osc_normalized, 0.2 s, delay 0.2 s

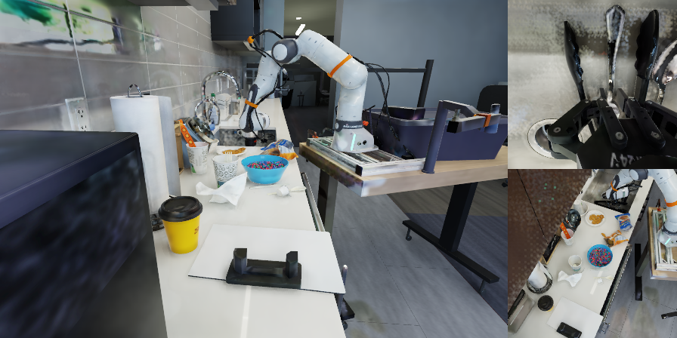R 367 -415 -153, 0 0 -100, 30 96 0, 26. Camera 750 1113 380, -24 -91 -34, -97 25 1

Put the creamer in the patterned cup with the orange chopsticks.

[-0.001, 0.020, 0.153, 0.000, 0.000, 0.000, 0.41]
